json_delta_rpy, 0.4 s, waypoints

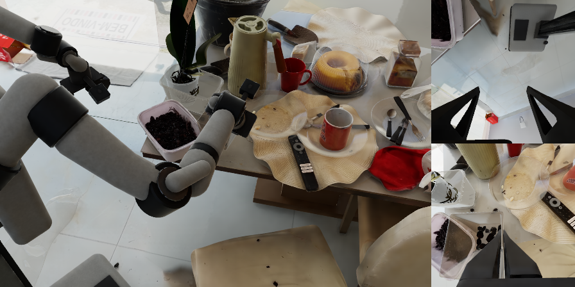R 562 -166 134, 52 34 -79, 33 -93 -18, 3. L 302 184 145, -1 0 -100, -100 -1 1, 89. Camera -87 -751 990, 47 49 -73, 72 -69 0

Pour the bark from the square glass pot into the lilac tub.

{"right": {"position": {"x": 4.4, "y": -2.8, "z": 23.4}, "rotation": {"roll": 0.1, "pitch": -0.6, "yaw": -0.7}, "grip": 0.00}}
